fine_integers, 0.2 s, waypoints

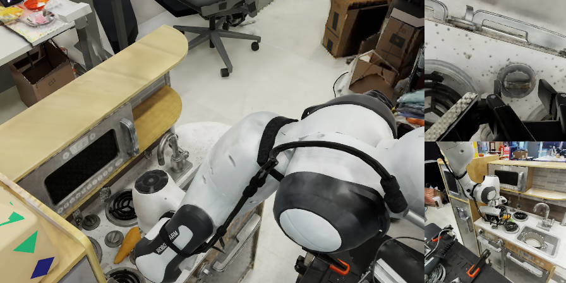R 633 84 104, -2 -1 -100, -33 94 0, 48. Camera 230 404 1045, 45 -56 -70, -78 -63 0
63307,8357,10440,5253,-30784,76,4761

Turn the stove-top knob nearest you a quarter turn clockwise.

63755,8392,8932,5183,-30963,29,4754
